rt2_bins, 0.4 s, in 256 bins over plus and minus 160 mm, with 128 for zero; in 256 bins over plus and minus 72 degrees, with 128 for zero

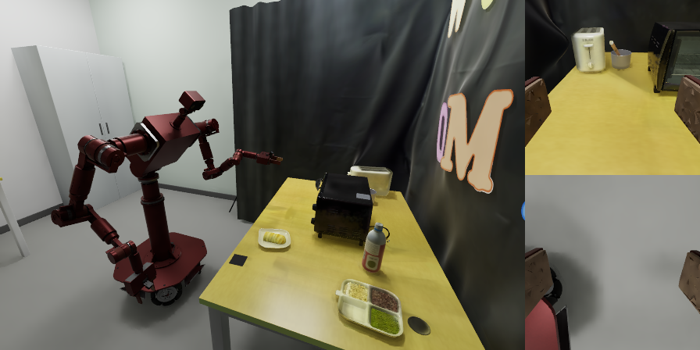R 320 -412 -319, 12 -1 -99, 2 -100 1, 74. L 763 384 212, 98 13 -14, 13 -99 0, 74. Base. Camera 1182 -1009 641, -34 88 -34, 93 36 0

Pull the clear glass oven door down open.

0 128 128 128 128 128 128 0 128 128 128 128 128 128 0 139 117 127
